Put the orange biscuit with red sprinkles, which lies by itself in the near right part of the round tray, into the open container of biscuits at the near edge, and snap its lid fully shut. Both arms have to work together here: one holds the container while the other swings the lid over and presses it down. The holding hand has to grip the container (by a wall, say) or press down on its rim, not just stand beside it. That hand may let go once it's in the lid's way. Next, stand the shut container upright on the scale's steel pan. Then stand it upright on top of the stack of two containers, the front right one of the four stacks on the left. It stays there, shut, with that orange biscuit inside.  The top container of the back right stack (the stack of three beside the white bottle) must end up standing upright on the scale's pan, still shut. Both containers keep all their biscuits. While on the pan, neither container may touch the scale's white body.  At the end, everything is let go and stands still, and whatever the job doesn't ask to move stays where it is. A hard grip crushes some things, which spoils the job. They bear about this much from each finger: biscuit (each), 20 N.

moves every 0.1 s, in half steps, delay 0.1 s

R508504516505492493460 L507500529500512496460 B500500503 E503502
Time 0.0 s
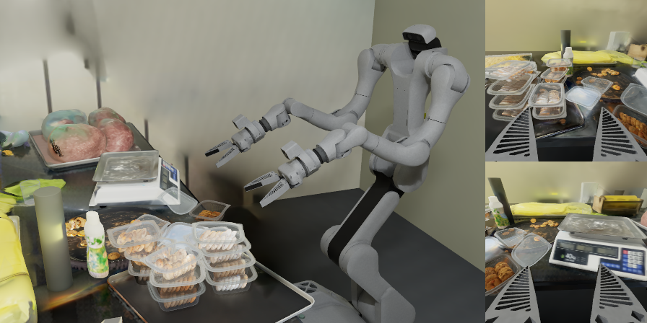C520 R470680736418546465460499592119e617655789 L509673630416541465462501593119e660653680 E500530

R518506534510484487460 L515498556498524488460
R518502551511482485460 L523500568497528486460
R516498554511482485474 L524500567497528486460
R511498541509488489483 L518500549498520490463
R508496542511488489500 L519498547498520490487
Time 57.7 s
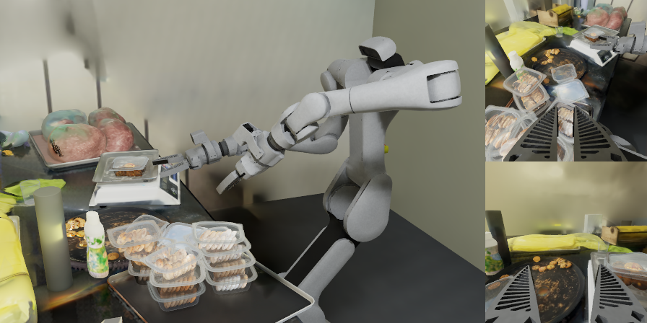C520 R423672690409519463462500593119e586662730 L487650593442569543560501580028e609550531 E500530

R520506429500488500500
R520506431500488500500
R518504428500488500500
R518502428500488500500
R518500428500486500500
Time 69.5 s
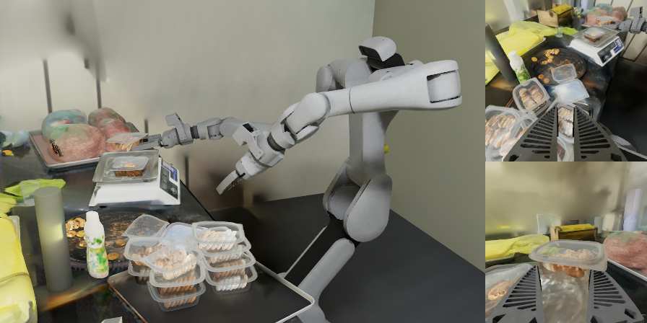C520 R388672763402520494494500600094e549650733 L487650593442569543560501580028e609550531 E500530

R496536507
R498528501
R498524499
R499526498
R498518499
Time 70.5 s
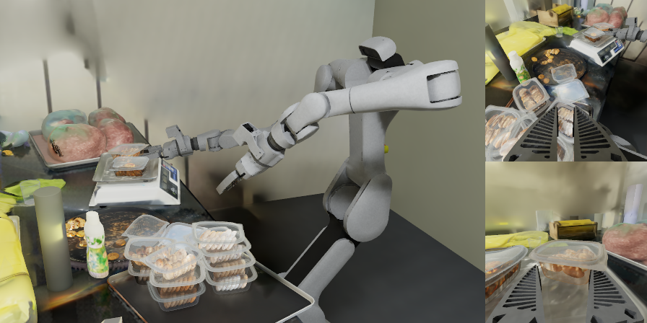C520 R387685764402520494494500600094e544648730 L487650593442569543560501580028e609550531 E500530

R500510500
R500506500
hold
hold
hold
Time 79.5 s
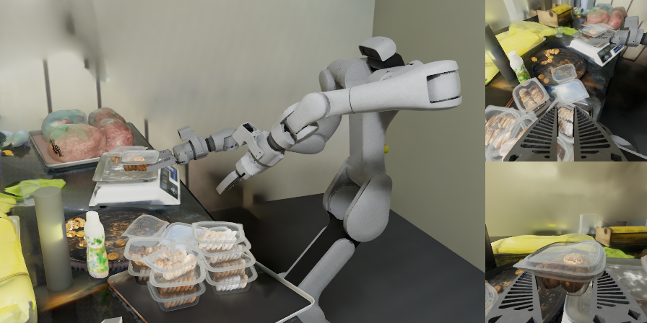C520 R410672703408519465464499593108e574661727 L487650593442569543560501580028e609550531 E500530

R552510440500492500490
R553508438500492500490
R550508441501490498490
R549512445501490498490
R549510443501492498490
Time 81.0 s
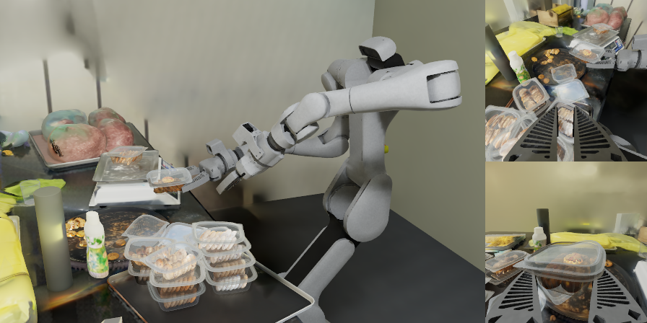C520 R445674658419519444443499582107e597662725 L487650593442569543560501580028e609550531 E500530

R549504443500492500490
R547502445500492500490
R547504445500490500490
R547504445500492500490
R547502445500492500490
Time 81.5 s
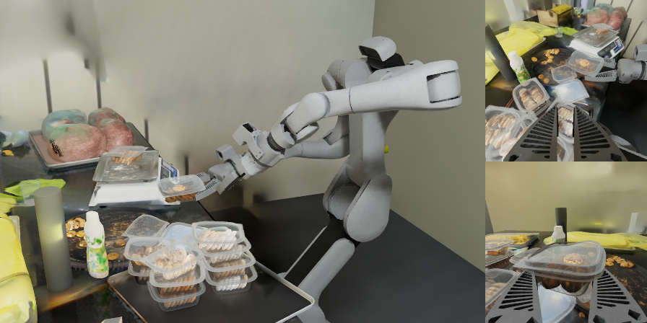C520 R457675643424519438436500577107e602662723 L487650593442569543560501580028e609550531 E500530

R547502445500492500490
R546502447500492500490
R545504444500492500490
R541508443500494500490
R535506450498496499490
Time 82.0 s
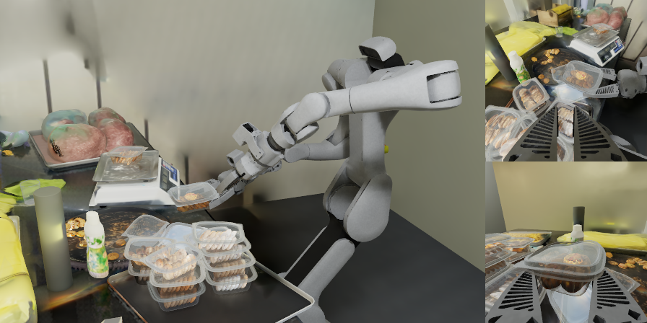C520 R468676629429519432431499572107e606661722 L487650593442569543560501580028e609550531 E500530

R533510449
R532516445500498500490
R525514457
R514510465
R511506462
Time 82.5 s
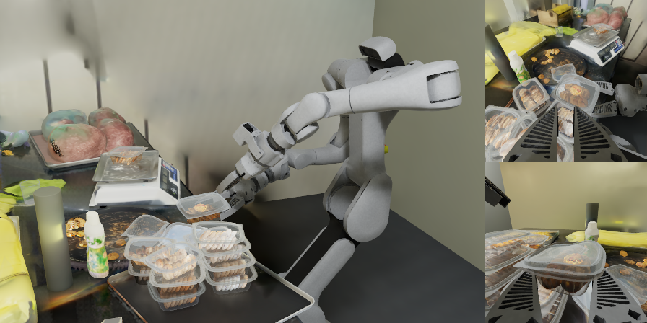C520 R476680616431520431429500571107e609661718 L487650593442569543560501580028e609550531 E500530

R513506462
R507502477
R505502481
R504502480
R503502482
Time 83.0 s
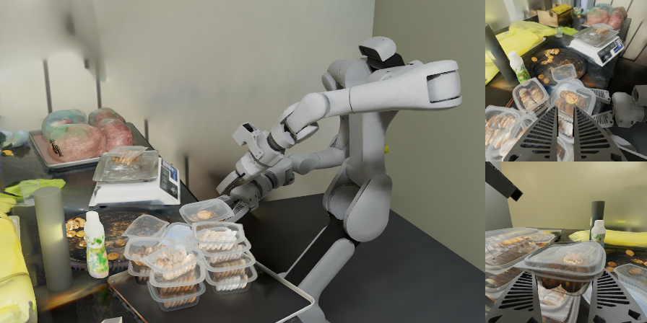C520 R479682609431520431429500571107e610661715 L487650593442569543560501580028e609550531 E500530

R502500486
R501498488
R501498488
R501498488
R503498488
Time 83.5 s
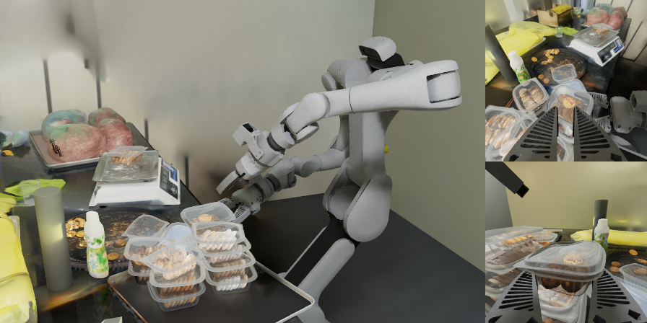C520 R480683605431520431429500571107e610661713 L487650593442569543560501580028e609550531 E500530

R500498494
R499496498
R498496499
R498496499
R498496499
R498496499
R498496499
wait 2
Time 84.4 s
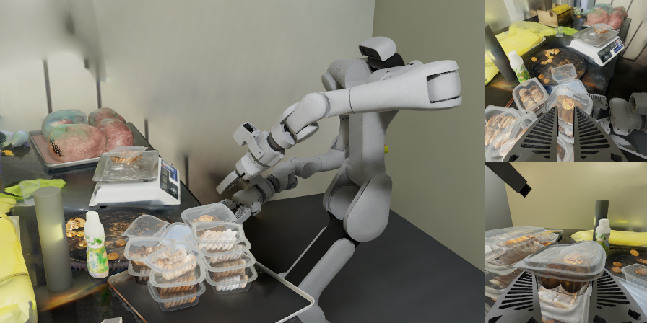C520 R481683604431519431429500571107e610661713 L487650593442569543560501580028e609550531 E500530

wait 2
R500508500
R500514500
R500518500
R500510500
R500510500
R500512500
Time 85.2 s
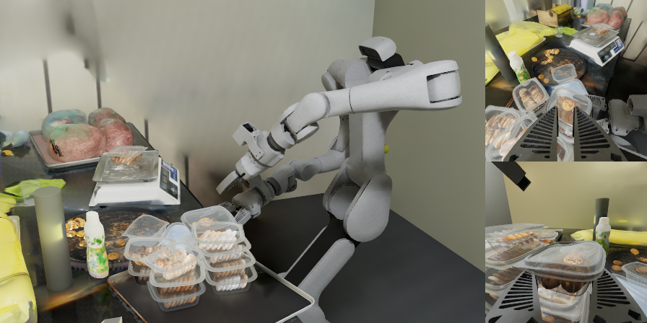C520 R481686604431519431429500571107e610661713 L487650593442569543560501580028e609550531 E500530

R500514500
R500512500
R500508500
hold
hold
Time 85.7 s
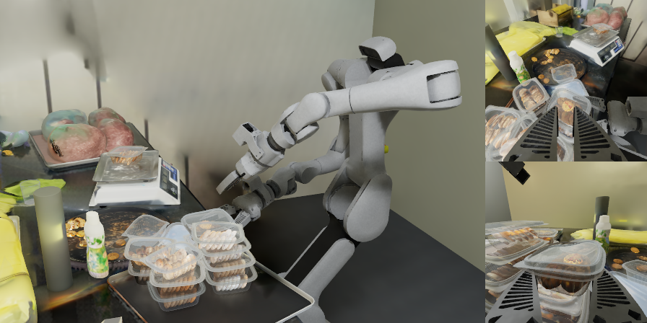C520 R480688604431519431429499571107e610661712 L487650593442569543560501580028e609550531 E500530

hold
R502504501501500498514
R500506500500500500512
R500508500500500500511
R500508500
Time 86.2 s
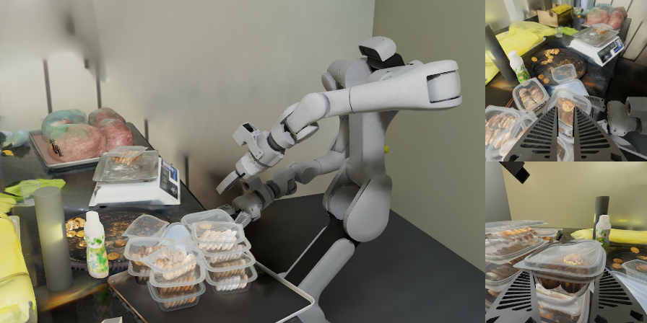C520 R480688604430519431429499571116e610661713 L487650593442569543560501580028e609550531 E500530

R513502512
R526498524
R536500533
R537504538
R544498544
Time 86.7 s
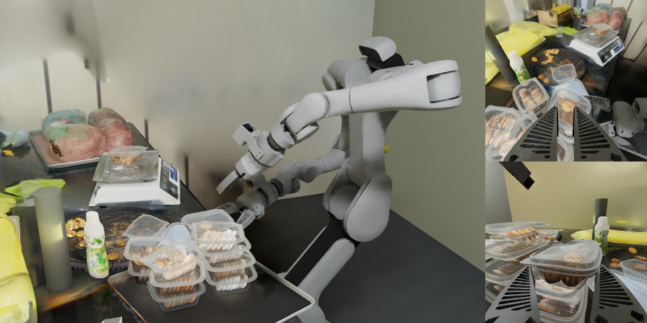C520 R484687608430518431429499571116e614660716 L487650593442569543560501580028e609550531 E500530

R550494550
R537500531
R526490534
R521468550
R518464553
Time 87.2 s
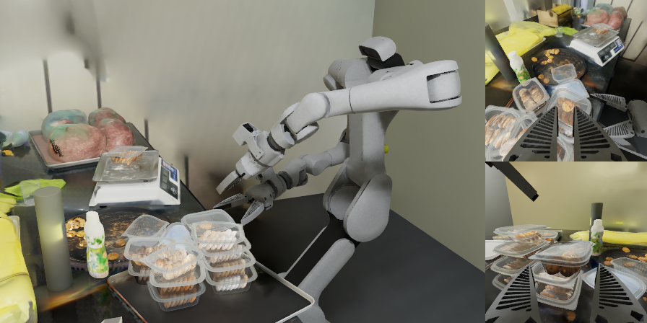C520 R491682617430518431430499571116e621656724 L487650593442569543560501580028e609550531 E500530

R512466547
R507484527
R508502508
R508510502
R508508502
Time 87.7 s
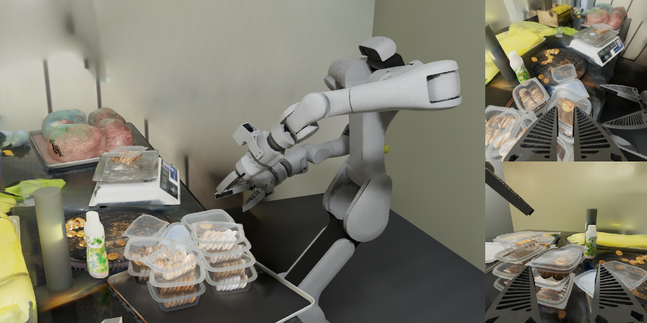C520 R492675625430518431430499571116e625653729 L487650593442569543560501580028e609550531 E500530

R508508502
R504506501
R501504502
hold
hold
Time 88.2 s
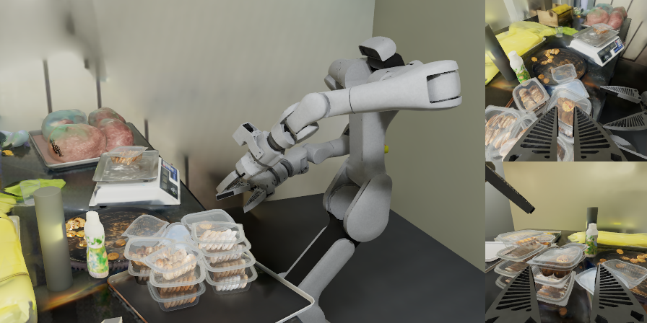C520 R493676625430519431429499571116e625653729 L487650593442569543560501580028e609550531 E500530

hold
hold
hold
hold
hold
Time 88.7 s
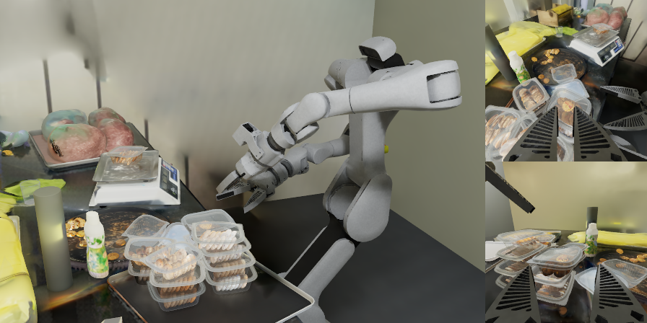C520 R493677625430519431429499571116e625653729 L487650593442569543560501580028e609550531 E500530

hold
hold
hold
hold
hold
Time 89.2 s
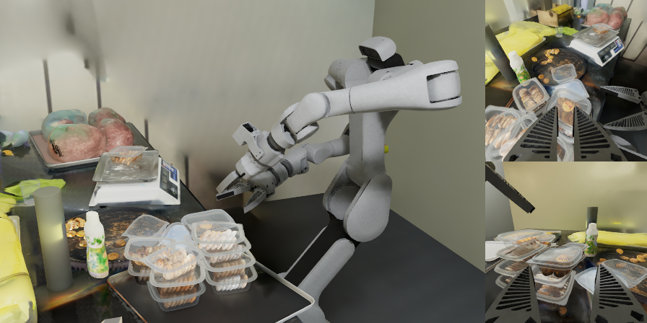C520 R493677625430519431429499571116e625653729 L487650593442569543560501580028e609550531 E500530

hold
hold
hold
hold
hold
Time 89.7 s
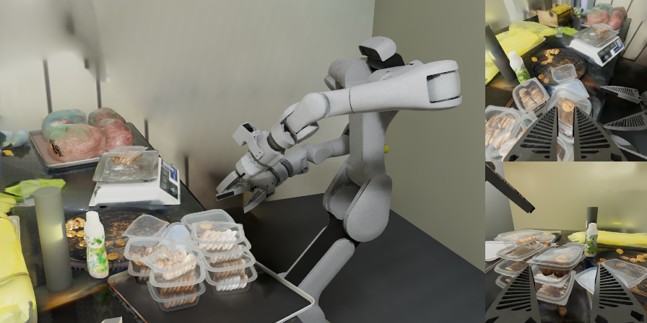C520 R493677625430519431429499571116e625653729 L487650593442569543560501580028e609550531 E500530

done
